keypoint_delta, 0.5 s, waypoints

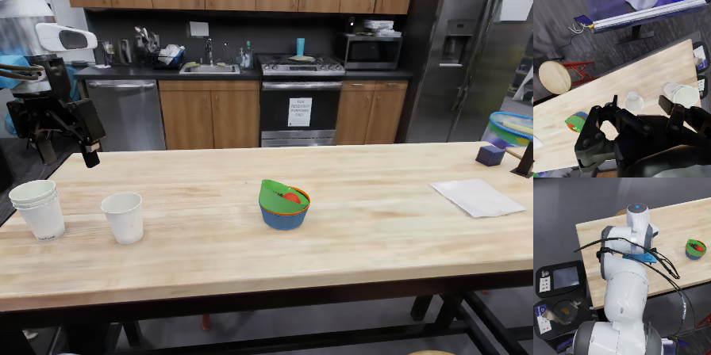R -312 241 456, 9 99 -5, -95 10 30, 88. Camera 459, 1 49 87, 100 -2 0

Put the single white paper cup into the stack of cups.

R602588523282482417403431550
